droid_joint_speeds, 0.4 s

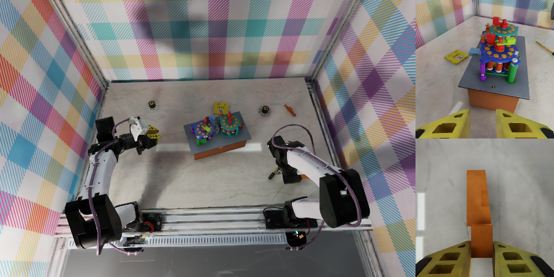R joints 14 75 36 -58 28 107, 164 -344 45, 0 -49 -87, -100 1 0, 15. L joints 12 67 44 -25 67 46, 288 209 212, 44 -84 -31, -88 -47 1, 20. Camera -162 21 959, 49 -1 -87, -2 -100 -1

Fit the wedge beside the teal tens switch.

[0.13, -0.09, 0.23, -0.05, -0.12, -0.61, 1.00, 0.00, 0.00, 0.00, 0.00, 0.00, 0.00, 0.81]
